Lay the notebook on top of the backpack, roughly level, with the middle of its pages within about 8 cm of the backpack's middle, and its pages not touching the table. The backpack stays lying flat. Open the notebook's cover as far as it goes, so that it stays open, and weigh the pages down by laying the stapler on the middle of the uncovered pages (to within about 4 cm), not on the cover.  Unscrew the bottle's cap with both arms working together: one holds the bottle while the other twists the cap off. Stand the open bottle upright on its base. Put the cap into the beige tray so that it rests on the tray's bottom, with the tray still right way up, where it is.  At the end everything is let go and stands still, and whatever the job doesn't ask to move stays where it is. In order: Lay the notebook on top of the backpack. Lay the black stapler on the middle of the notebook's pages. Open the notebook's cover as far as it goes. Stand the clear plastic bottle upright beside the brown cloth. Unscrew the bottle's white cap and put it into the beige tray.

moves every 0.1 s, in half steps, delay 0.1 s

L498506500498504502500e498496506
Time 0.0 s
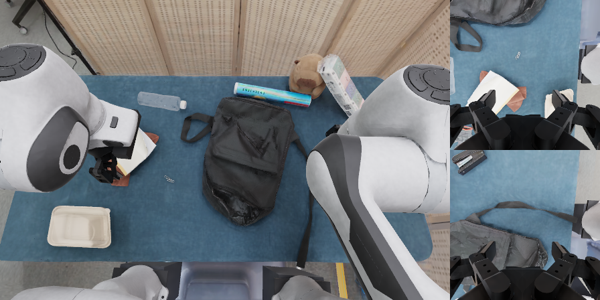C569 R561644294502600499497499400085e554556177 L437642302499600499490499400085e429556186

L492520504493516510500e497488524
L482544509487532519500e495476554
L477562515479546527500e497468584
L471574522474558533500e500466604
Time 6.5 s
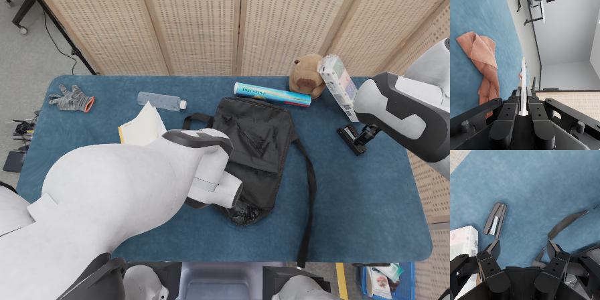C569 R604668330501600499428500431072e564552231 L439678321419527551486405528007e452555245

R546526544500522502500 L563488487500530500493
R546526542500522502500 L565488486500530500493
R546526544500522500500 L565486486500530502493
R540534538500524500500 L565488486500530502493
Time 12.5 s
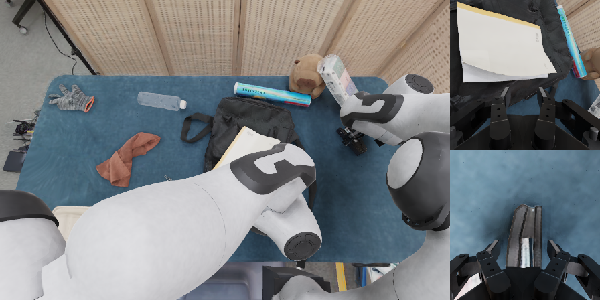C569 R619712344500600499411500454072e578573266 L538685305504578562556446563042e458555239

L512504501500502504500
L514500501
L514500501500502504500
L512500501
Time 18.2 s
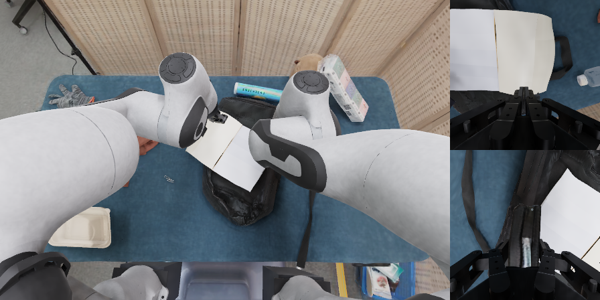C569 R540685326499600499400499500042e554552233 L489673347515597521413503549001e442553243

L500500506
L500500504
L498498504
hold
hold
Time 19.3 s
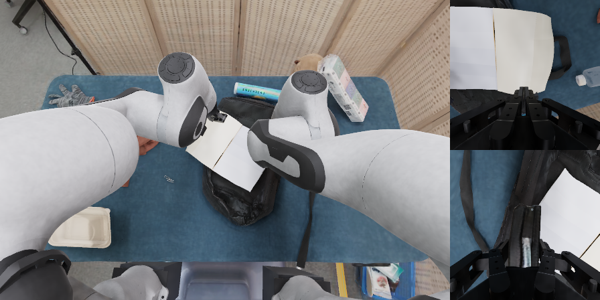C569 R540685326499600499400499500042e554552233 L489673347514597521413502548001e442553243

L496508508496490498499e505504510
L495510510494484498499e507506514
L493514514492478500499e509508518
L493514516492472500499e511508521
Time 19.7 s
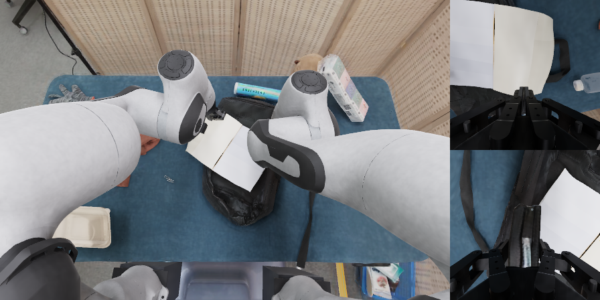C569 R540685326499600499400499500042e554552233 L488675349513597519408505538001e444554246

L487518521492468500499e511510523
L483520523492464500499e513512525
L481524525492462502499e518514529
L479524527492458504499e520516531
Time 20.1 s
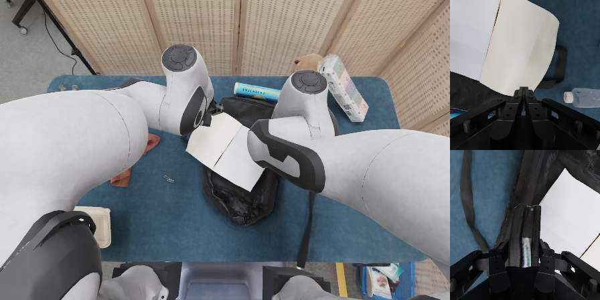C569 R540685326499600499400499500042e554552233 L484680354508598517401506512001e446556251

L477524527492456504499e522518531
L472524532492454506499e522520533
L470526532492452508499e524522533
L470526532494450508499e526524533
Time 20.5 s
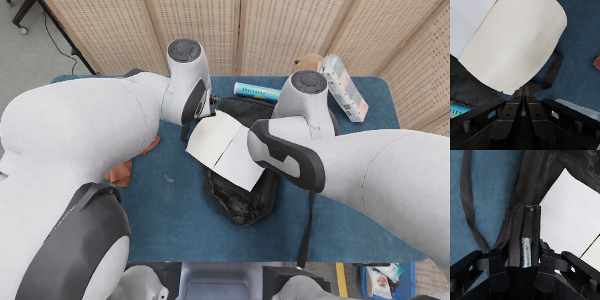C569 R540685326500600499400500500042e554552233 L478685360499599512403502477001e450560258

L468524532499450510499e526524529
L466522530501450510499e525524527
L464520530501450512499e527526527
L464518532503450514499e527528525
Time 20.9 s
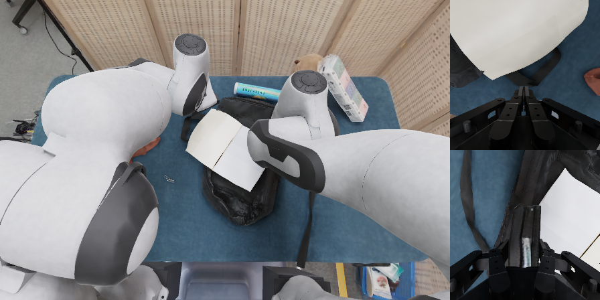C569 R540685326500600499400500500042e554552233 L471690367488599509419496442001e455565264

L464514532505452514499e527528525
L466510530507454514499e527526521
L465508528509456514499e525526519
L467506526509460516499e525526517
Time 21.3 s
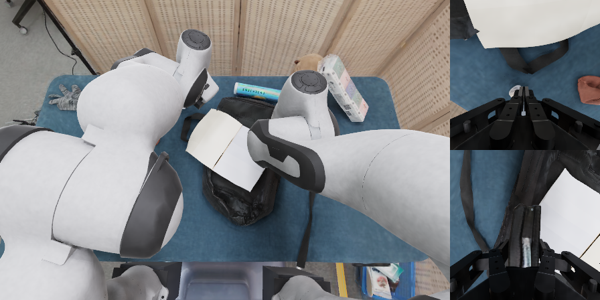C569 R540685326500600499400500500042e554552233 L463693373475597508444493417001e461571268

L471504524509462514499e525524515
L473502523511464511499e523524513
L477498521511470511499e519520511
L479498517511474511499e517518509
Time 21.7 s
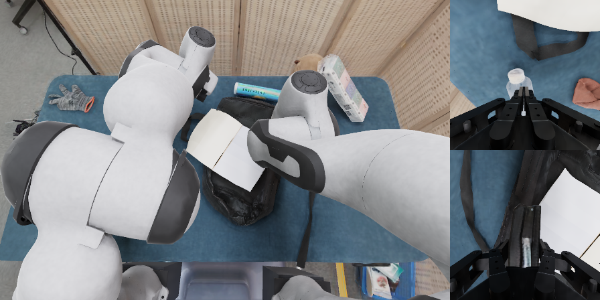C569 R540685326500600499400500500042e554552233 L457694378465593508468496405001e465576271

L485498515509478510499e514516507
L487498513506482508499e512512505
L490498507504488504499e508510504
L494496504504494502499e506504500
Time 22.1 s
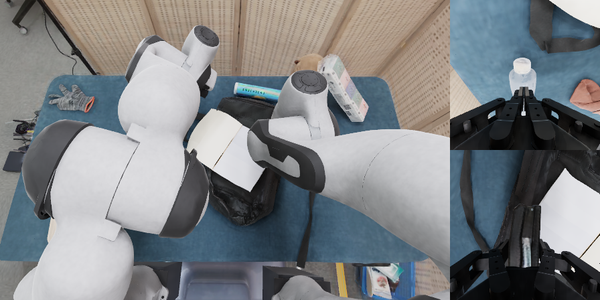C569 R540685326500600499400500500042e554552233 L454694381459591508481499402001e467578273

Le504500498
hold
hold
hold
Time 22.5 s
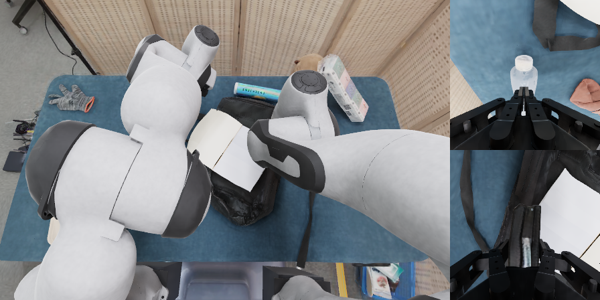C569 R540685326500600499400500500042e553552233 L453693381458591508482500402001e468579273

hold
R476504495 L500504498500500500540
R449506491 L498508500500500500540
R431510488 L494516502500500500540
R435510488 L492520502500500500540
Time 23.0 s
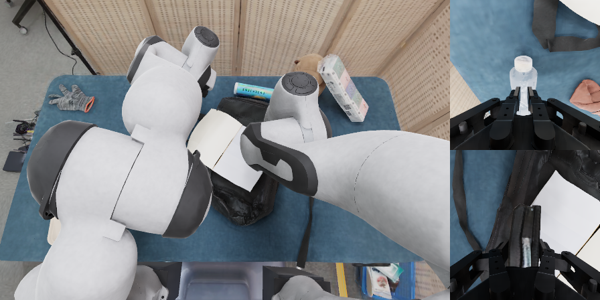C569 R531686324500600499400500500042e552552234 L453695381458591508482500402021e468579273

R447516491 L490524505500500500540
R449520491 L492526504500500500540
R466534496 L490528505500500498540
R486540501 L490530505498500498538
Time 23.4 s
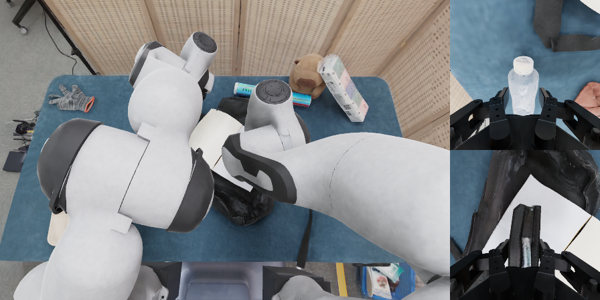C569 R521690322500600499400500500042e550553236 L451700381458590508482500402055e468582275

R500528504 L492518504498500500530
R500522504 L494516504500500500521
R498518502 L496516502500500500512
R500528500 L492520500
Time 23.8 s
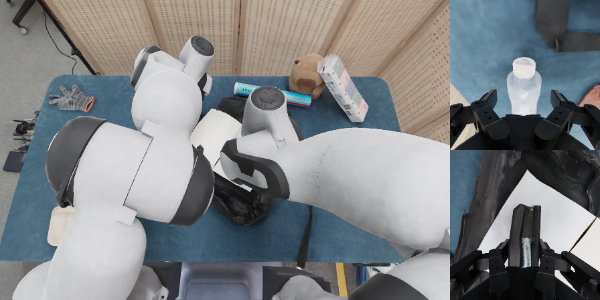C569 R521695323500600499400500500042e549554241 L449704382458590508482500402085e468584277

R500522500 L494514502
R500506502 L498510504
L498510502
L494516502
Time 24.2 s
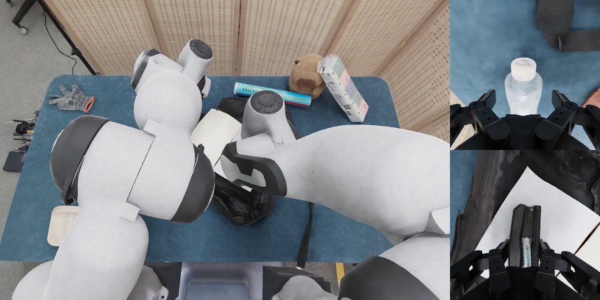C569 R521697323499600499400499500042e549555243 L448707382458590507482500402085e469585278

L494516502
L496512502
L498508502
L500506502
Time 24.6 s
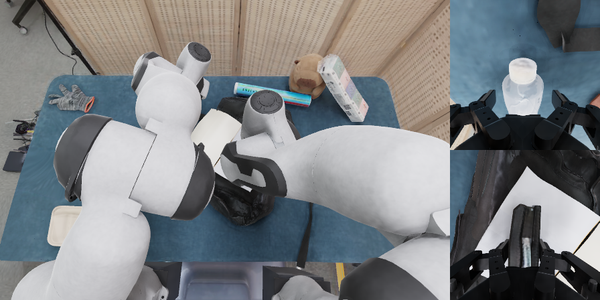C569 R521697323500600499400500500042e549555243 L447709382458590507482500402085e469587279

hold
hold
hold
hold
hold
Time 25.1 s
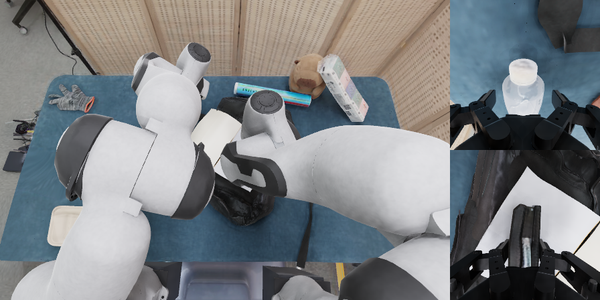C569 R521697323500600499400500500042e549555243 L447709382458590507482500402085e468587279

hold
hold
R500500500500500500533 L500500500500500500460
R500498500500500500533 L500500500500500500460
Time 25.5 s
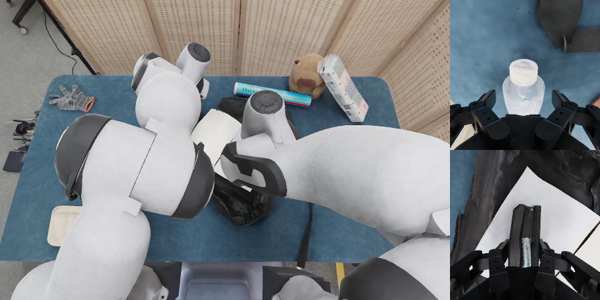C569 R521697323500600499400500500042e549555243 L447709382458590507482500402082e468587279

R500498500500500500533 L500500500500500500460
R500496500500500500526 L500502500500500500460
R500468498500500500518 L500502500500500500460
R500440498500500500510 L500502500500500500460
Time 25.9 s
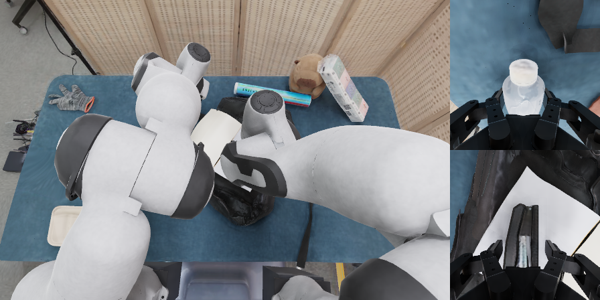C569 R521696323500600500400500500074e549554240 L447710382458590507482500402050e468587279

R496420496 L498472498500500500460
R490426495 L496444494500500500460
R476452497504488506500 L493420490500500500460
R464466498511478511500 L491420488
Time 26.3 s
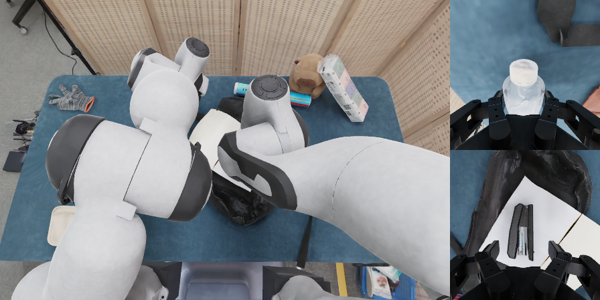C569 R519681323499600501400499496075e550551230 L446700382459591508482500402050e467582276

R454480495515474517500 L491432482
R450486493515470519500 L491434476
R444488495515470519500 L494442466499500488490
R442488495515470519500 L494452460499498476490
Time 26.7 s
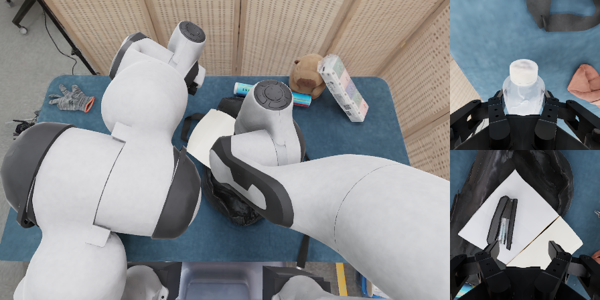C569 R508677323485598511404488474075e550550225 L445687378461592507482500402050e461573269

R442488493517470519500 L488470455496498466490
R444488493517470521500 L489478453496498462490
R446490495517470519500 L497484446496498460490
R444492497515470519500 L497484442496498460490
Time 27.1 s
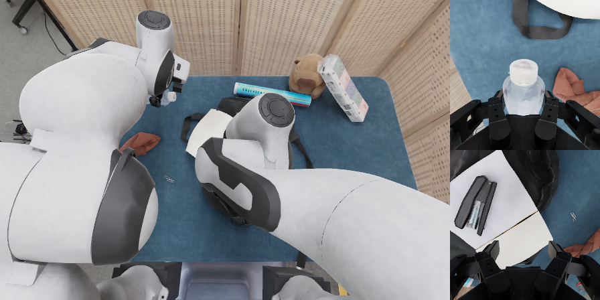C569 R496674322469593518415481451075e549550224 L443681369486599504485502401050e450563262

R444496499515470519500 L495484440496498460490
R442498499517470521500 L495484442498498460490
R448500501517470521500 L495484442498498460490
R452502499517470519500 L497484440496498460490
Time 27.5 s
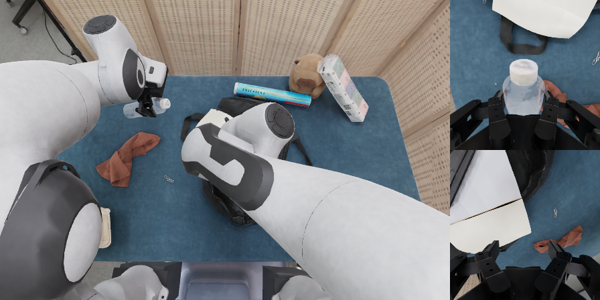C569 R484673321452586519431477431075e547551226 L442678357515599501488503401050e440556254

R454504501517470519500 L495484442496498460490
R452504501517470519500 L495482442496496460490
R450506499515468519500 L495482442496496460490
R452508501515468519500 L495482440496498460490
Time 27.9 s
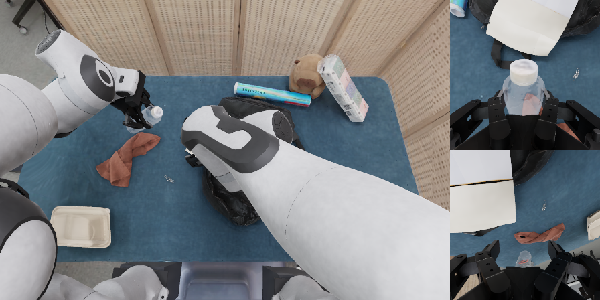C569 R474674320438577516452479415075e545552231 L440674345542591499491503400050e433553247

R454510503517470521500 L495482444498498460490
R454510501517472521500 L495482442498498460490
R454510499517470519500 L493482442496498460490
R452508499517470519500 L493480442496498460490
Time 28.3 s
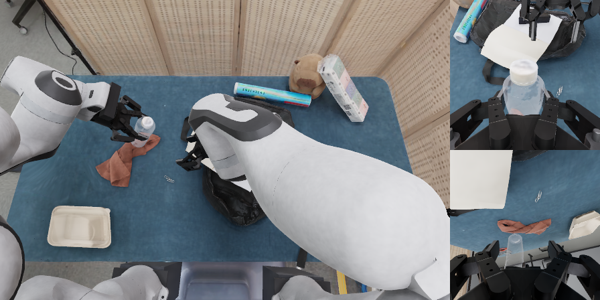C569 R464676319425566509476486404075e542555238 L439671333567574498494502400050e428552244

R454508503515470519500 L493482444496496460490
R454510501515470519500 L493484442496496460490
R454508501517470519500 L493494450496498462490
R454508499517470519500 L496500458496498462490
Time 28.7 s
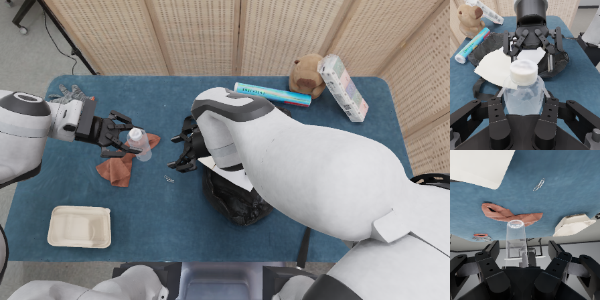C569 R455678318416554498500496400075e539558246 L437667322585552498497501400050e425553246

R474504501509484512500 L496524470497500476490
R492502504 L497540476499500490490
R502496500 L501542490
R498496496 L504536496
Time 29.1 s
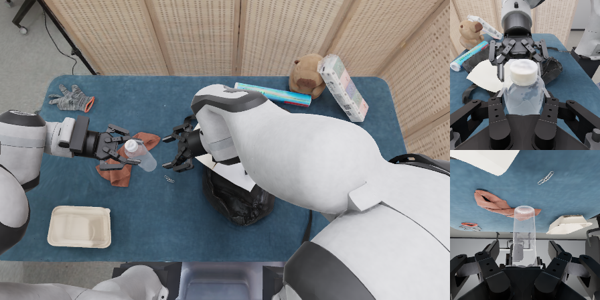C569 R451678319414550494507500400075e538561250 L437673317591542498498500400050e425556254

R500500498 L500534500
L500520500
L500514500
L500512498
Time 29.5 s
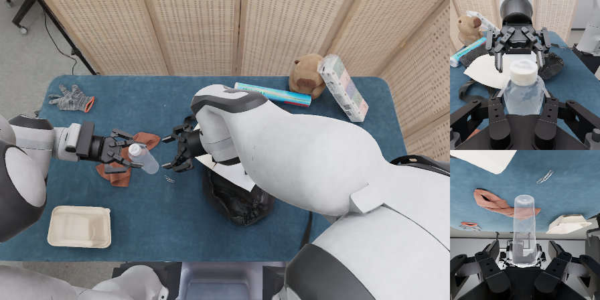C569 R451679318414550494507500400075e538561250 L437678317591542498498500400050e425559259

L500516498
L502516498
L502514500
L502514500
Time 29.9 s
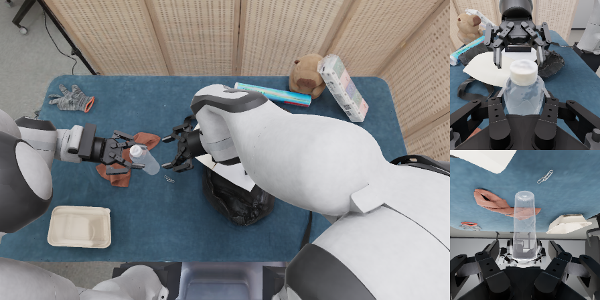C569 R451679318414550494507500400075e538561250 L437681317591542498498500400050e426560261

L500514500
L500508498
hold
hold
